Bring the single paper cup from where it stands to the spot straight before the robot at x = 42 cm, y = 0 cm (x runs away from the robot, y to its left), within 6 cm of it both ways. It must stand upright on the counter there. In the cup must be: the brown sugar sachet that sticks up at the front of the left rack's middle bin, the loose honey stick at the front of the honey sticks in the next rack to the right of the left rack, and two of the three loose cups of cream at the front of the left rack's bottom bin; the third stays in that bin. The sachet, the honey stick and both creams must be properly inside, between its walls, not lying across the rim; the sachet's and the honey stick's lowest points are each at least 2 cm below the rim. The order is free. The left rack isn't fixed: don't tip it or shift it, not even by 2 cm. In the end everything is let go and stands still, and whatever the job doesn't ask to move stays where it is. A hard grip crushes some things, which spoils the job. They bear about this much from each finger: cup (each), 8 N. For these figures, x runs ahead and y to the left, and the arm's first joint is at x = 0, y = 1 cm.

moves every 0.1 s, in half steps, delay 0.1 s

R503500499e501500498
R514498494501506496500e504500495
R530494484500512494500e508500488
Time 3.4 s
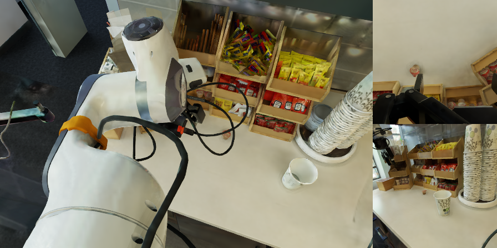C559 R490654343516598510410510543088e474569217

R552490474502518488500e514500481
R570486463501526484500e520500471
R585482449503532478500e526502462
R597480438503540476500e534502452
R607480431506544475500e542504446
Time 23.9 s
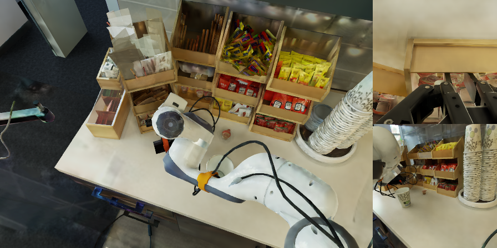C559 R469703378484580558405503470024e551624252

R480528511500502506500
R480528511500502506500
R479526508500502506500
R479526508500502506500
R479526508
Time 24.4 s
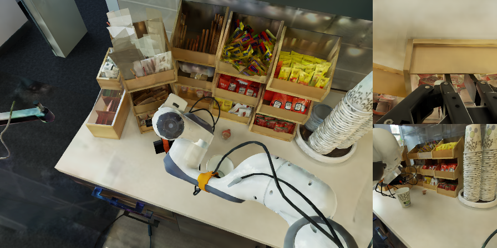C559 R469704378484579559404502471024e551625253

R481524507
R486518504
R491514501
R494510500
R496508499
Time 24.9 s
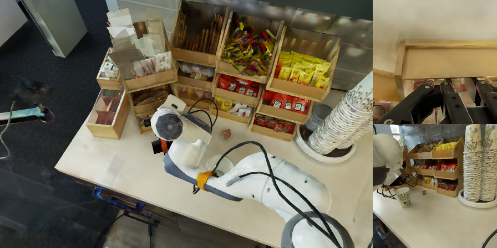C559 R467706380482578559404500471024e551628255

R499508497
R499508497
R499508497
R494508498498498499512
R492508498498498499513
R485510500498500499510
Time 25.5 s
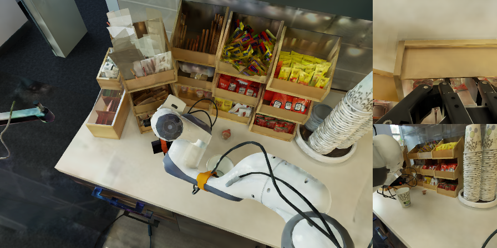C559 R466706380482578559404500471032e551628255

R483508501
R483508501
R483508501
R492498500
R499486497
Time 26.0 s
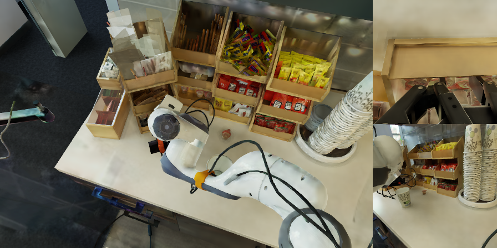C559 R463706380481578559404499471037e550628256

R518472491495500496500
R532460485491500495500
R544452480490500493500
R553448479490500491500
R543460478493498489500
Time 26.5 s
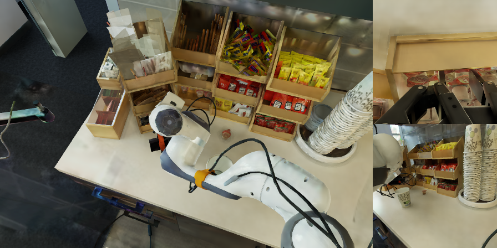C559 R465703380480579557404496472037e551628255

R530472478493498487500
R517484478495498488500
R512488481495498488500
R512486483497498491500
R513486485497498491500
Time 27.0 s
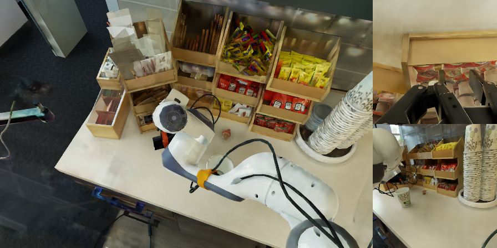C559 R468700379481581556404496472037e551626252

R512486487499498491500
R511490491498498493500
R506496494
R503500497
hold
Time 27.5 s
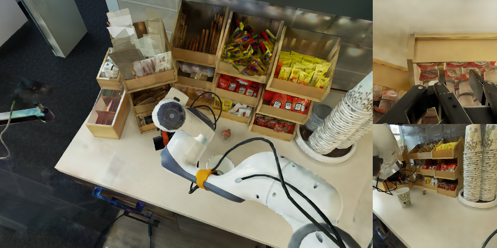C559 R470698377484582555404500471037e551622251

hold
hold
hold
hold
hold
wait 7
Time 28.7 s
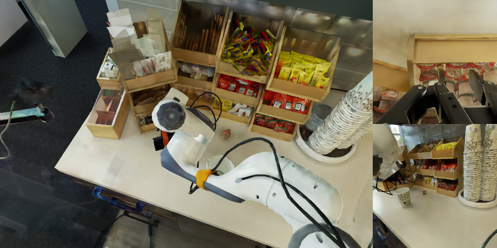C559 R469699376483582554404500471037e551622251

hold
R501498504
hold
hold
hold
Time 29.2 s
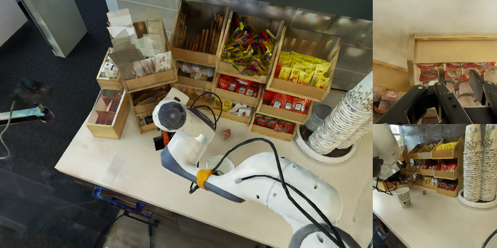C559 R470699377483582554404500471037e551623251

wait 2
R490504505502500501488
R483508507504500501488
R472516516506500502491
R464520520510500503500
R461520524510502503500
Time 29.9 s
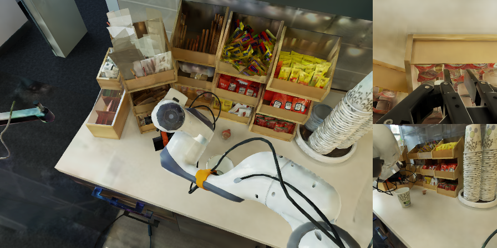C559 R468700377483582555405501470024e551623252

R466514521509504505500
R473514519506504506500
R483514516506504506500
R487516515506504506500
R488514513506502506500
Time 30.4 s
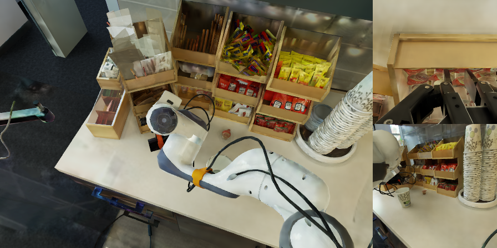C559 R464703379483581557405501470024e549626256

R488514511505502506500
R488514511505502506500
R488512511505502506500
R489508509505502506500
R491508508503504503500
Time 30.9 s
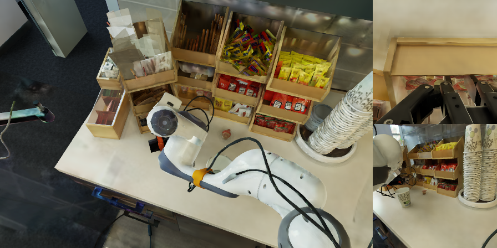C559 R464706380483580557405501470024e550628257

R492508506
R492508504
R492508504
R492508504
R493508502
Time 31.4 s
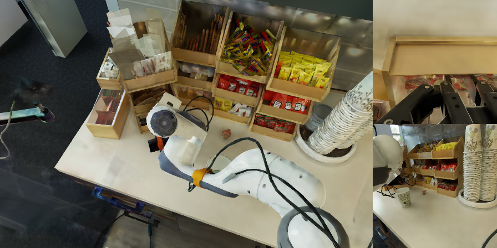C559 R463706380483580558404501470024e549628258

R496508501
R498508499
R499508497
R501508498
R501508498500500500511
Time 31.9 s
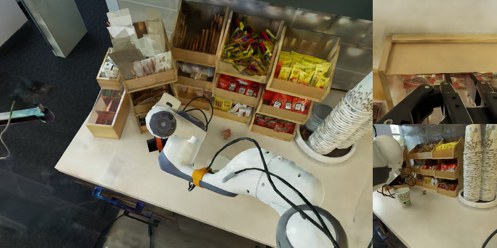C559 R463706381483579559404500471024e549628258

R501508498500500500511
R501508498500500500508
R501506496
R501506496
R501506496
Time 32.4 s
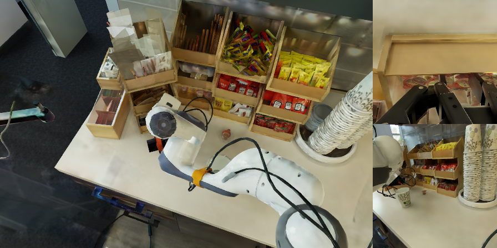C559 R463706381482579559404500471036e549628258

R501506496
R501506496
R501506496
R501506496
R501498496
R501490496
R511478493496500499500
R519466487494500498500
R531456480490500497500
R544446474489498495500
R549446469490498493500
R548450467490498491500
R534460471493498489500
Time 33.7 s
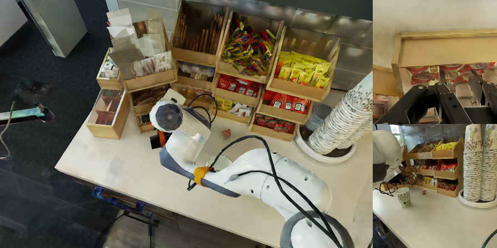C559 R466702380481581556404496472036e550626255

R522468476495496490500
R513476479497496491500
R510480482498496493500
R510480482498498493500
R510480482498498493500
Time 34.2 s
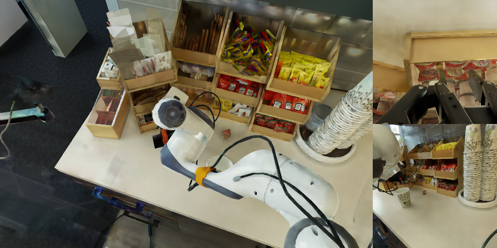C559 R469699379482582554404498472036e550624253

R509482484497498495500
R510488488
R509496492
R504502495
R501506498
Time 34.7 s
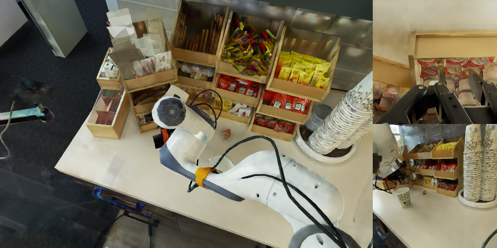C559 R470696377484583553404500471036e550621251

R497504501
R497502503
R499502504
R499502504
R499502504
R499502504
R499502504
R499502504
R499502504
R497500503
R497500503
R497500503
R497500503
R497500503
R497500503
